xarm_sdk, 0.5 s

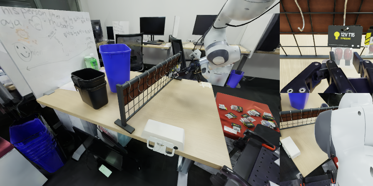R 663 -155 136, 81 23 -54, 28 -96 0, 37. Camera 229 513 460, 67 -51 -54, -61 -79 -1
arm.set_servo_cartesian([663.2, -154.9, 135.7, 179.8, -57.0, 16.4])
arm.set_gripper_position(353)

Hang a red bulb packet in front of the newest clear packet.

arm.set_servo_cartesian([665.6, -155.2, 134.8, 179.5, -57.9, 16.6])
arm.set_gripper_position(248)
